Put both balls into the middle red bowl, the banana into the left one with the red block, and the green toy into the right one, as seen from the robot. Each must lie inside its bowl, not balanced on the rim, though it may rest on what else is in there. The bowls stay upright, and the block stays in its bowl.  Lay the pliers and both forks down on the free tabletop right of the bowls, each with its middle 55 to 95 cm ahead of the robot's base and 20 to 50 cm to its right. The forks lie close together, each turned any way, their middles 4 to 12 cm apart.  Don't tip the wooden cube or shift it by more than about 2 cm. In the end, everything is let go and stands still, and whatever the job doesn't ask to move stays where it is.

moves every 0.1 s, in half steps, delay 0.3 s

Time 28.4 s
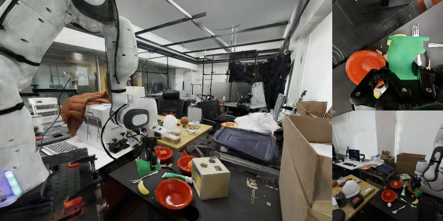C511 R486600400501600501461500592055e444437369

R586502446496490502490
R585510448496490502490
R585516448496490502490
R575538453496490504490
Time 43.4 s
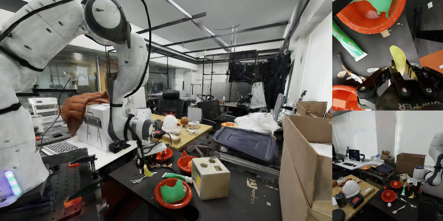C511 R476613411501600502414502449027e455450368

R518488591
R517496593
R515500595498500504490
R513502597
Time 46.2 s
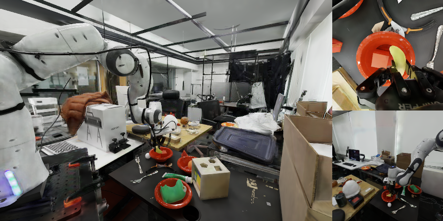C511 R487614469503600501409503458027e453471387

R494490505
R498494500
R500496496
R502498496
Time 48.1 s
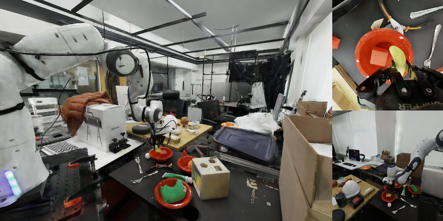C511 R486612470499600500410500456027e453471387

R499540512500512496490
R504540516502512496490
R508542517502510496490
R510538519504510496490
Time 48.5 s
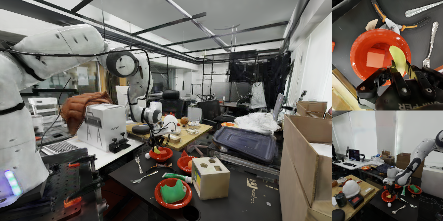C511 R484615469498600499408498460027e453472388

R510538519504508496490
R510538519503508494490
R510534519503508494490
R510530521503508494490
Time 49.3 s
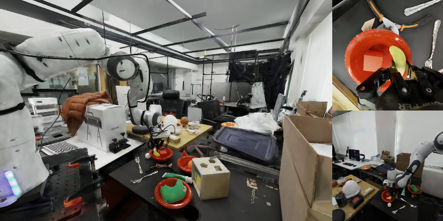C511 R483619469498600499407497463027e453475389

R508522515502506496514
R505516511502504496508
R503510508
R502502502
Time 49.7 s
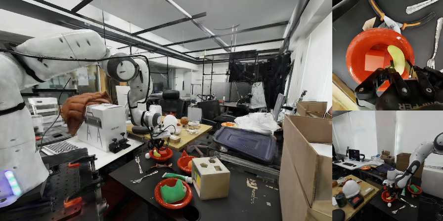C511 R484620470498600499407498464033e453476389

hold
R502496496
R502496496
R502496496
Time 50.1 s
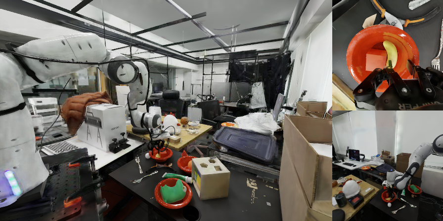C511 R484622472500600500406500465041e452479391

R502496496
R502496496
R502496496
R500496496
R500496496
R500496496
R500496496
R500496496
R500496496
R498498498
R496498498
R496498498
R496498498
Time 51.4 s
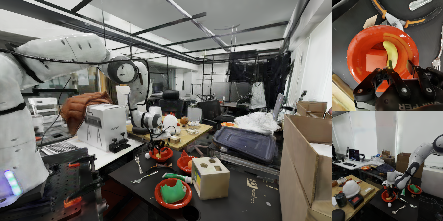C511 R485622471500600500406500466041e452479391

R496498498
hold
hold
hold
hold
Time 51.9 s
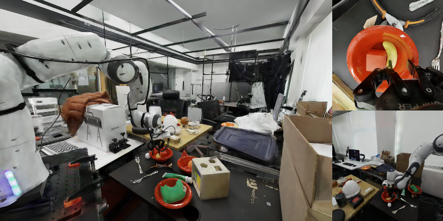C511 R485622471500600500406500465041e452478391

hold
R500482502
R500462502
R496436502500506500500
R492414501500512498500
R484418500498526496500
R476430499497538492500
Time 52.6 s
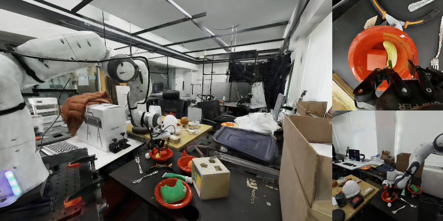C511 R485620471501600500406501465041e452476391

R468454498497548490500
R466474500497552488500
R468490502498554486500
R470496505500554486500
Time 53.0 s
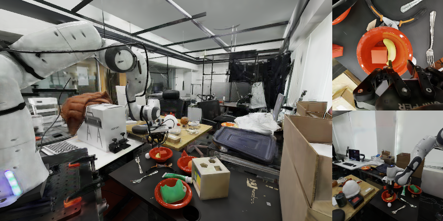C511 R484609472504600501402504478041e450467390

R475498507502556486505
R477496507502556486505
R479494508504556485505
R477494509504556485500
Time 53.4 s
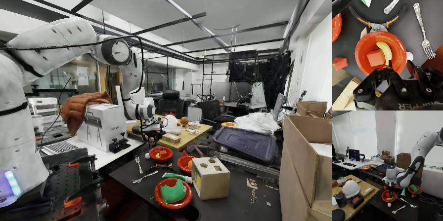C511 R480607472509600499400509502041e444462394

R475494511506556485500
R475496511506554485500
R475496511508554485500
R473498511508554485500
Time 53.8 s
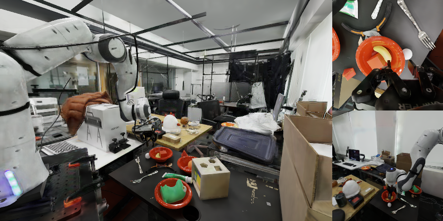C511 R476607473516599498406516530047e437460399

R473498511510554485500
R473498511510554483500
R473498511512554483505
R473500511512552485505
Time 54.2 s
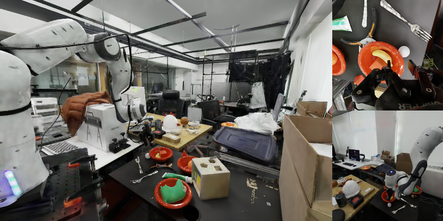C511 R473607474523597496419521555047e429459405

R473502513514552484505
R473504513514552484500e417512534
R475506513516552484500
R474510515516550482500
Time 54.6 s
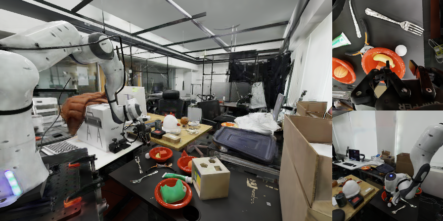C511 R469607475530595495442523578052e417458410

R474516517518550482500
R474520517518546482500
R482522516513534486500
R486522516513530486500
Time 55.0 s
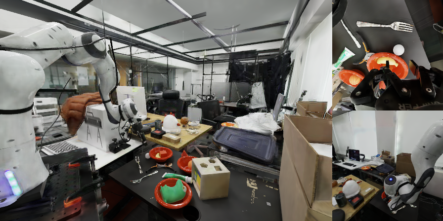C511 R465606475536593493467519593053e407458413

R488520515513530488500
R490518515513528488500
R486520518513528488500
R482520518513528488500
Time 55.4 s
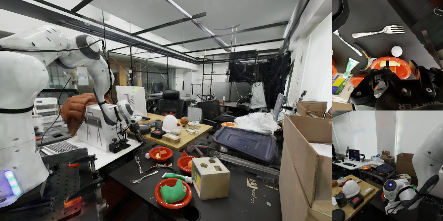C511 R462607476541591493488513598053e398460416

R486520516507518491500
R490518515503510494500
R496516515
R500514514
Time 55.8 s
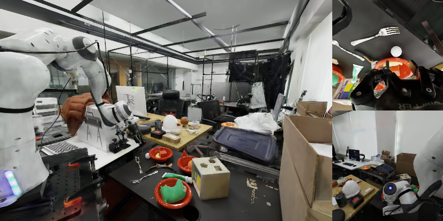C511 R461607476544589492504507600053e393462417

R500512514
R498514514
R496514515
R497512512
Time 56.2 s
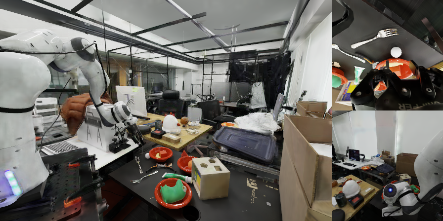C511 R460608476545589492508505600053e391463417

R501508508
R502502504
R504498500
R504494498
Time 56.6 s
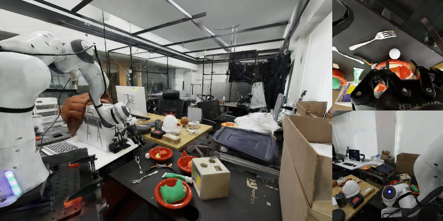C511 R459609478546589492508504600053e390465418

R502494498
R500496496
R498498496
R496498496
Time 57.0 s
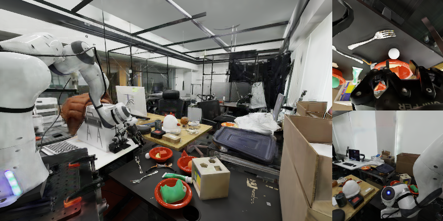C511 R460610479547588492507506600053e390467418

R496498496
R496498496
R496498496
R506518495499500494500
R515540492501500488500
R523556491500498484500
R532568494502498480500
R531562507504498483500
R530554515507498487500
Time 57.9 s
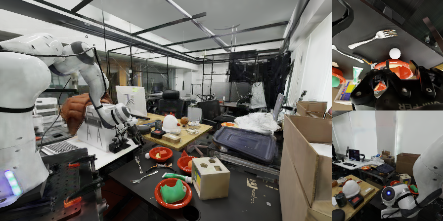C511 R461611477548587491507507600053e389468419

R526542519507498491500
R527534521507498493500
R524532519507500495500
R524532517507500495500
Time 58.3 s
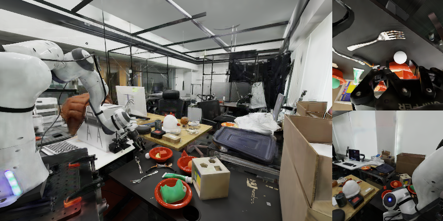C511 R463619474552585489507509599053e387476420

R524534515507500495500
R524536515508500497500
R522538516508500497500
R522538516510500497500
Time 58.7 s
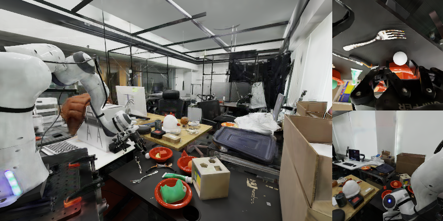C511 R466621475553584489507509599053e388479421

R518532516510500497500
R516532514508500497500
R516530514508500497500
R514528515508500497500
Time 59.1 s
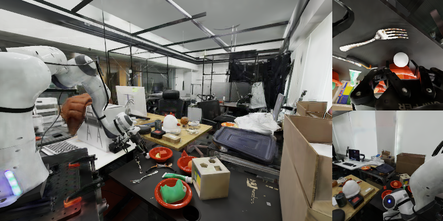C511 R468624474554584489507509599053e390482421

R516528514508500499500
R516530514508500499500
R514526515508500499500
R510524515508500499500
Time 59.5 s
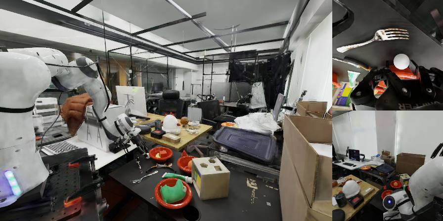C511 R469626474554583489506509599053e390484422

R506522513508500499500
R502520514508500499500
R502518514508500499460
R502518514508500499460
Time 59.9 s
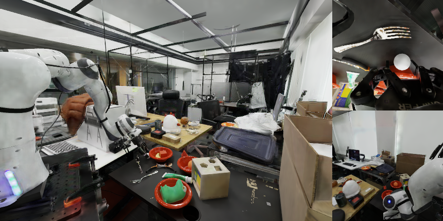C511 R471628474554583489507509599053e391486422

R503516512506500499460
R505512507504500500460
R502510504502500500462
R502510502502500500462
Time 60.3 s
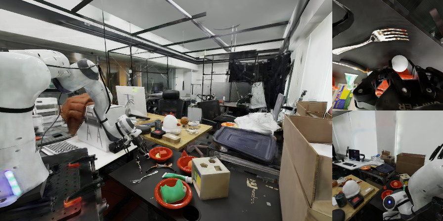C511 R471629475554583491507507600040e392487422

R500510500502500500462
R500510498
R500510498
R498510498
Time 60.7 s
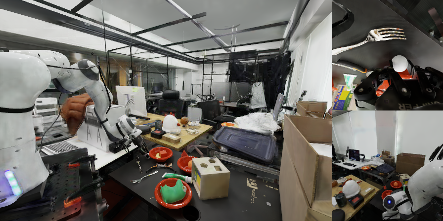C511 R471629476554583491507506600038e392488422

R498510496
R498510496
R498510496
R498510496
R498510496
R498510496
R498510496
R498510496
R498510496
R498508496
R498510496
R498510496
R498508496
R498508496
R485498496
R475486493
R456480489
R440474483
R435452479
R437430475
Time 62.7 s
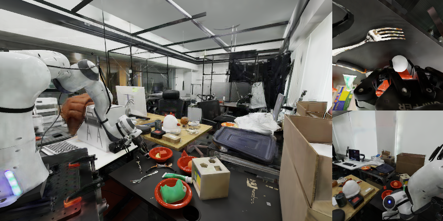C511 R471629477554584492507504600038e391488422

R455402475
R473378475
R485366474
R486362469494502503490
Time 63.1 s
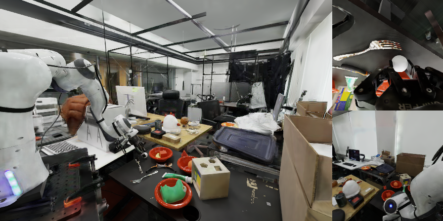C511 R464627477555583494506503600038e387485421

R486364465492500503490
R485368459490498503490
R506394447489498509490
R527418435487496514490
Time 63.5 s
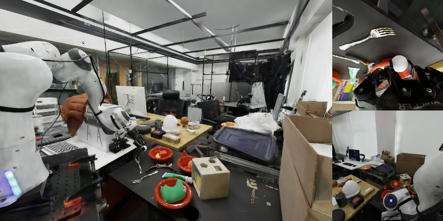C511 R464613479555583496507500600038e384474420

R550446426488496519490
R564464426491494523490
R567474432495492527490
R563476438497492528490
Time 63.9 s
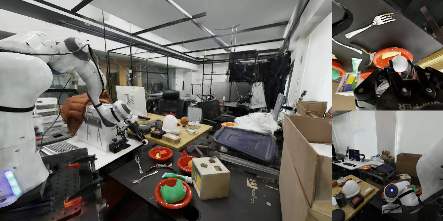C511 R466602478554584495507501600038e384464418

R558476445497490528490
R553474450497490527490
R553472456499490526490
R554470460499488524490
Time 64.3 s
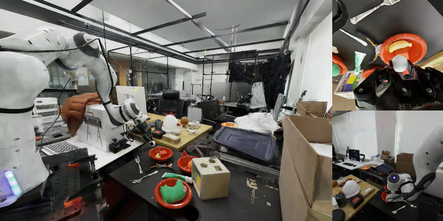C511 R482601468546589494507503600038e401460415

R556472463499488524490
R560472463499488524490
R560474463499490524490
R560476461499490526490
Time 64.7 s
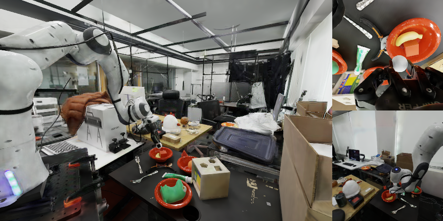C511 R494601461536593495505503600038e418457409

R558476461497490527490
R558476463497490527490
R558476465497490525490
R559480469499490524490
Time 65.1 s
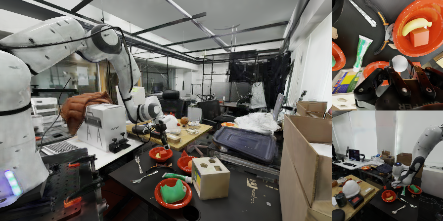C511 R507601455526596498503502600038e433456400

R559486471499488524490
R559492473499488526490
R561500473499488526490
R564506477501488526490
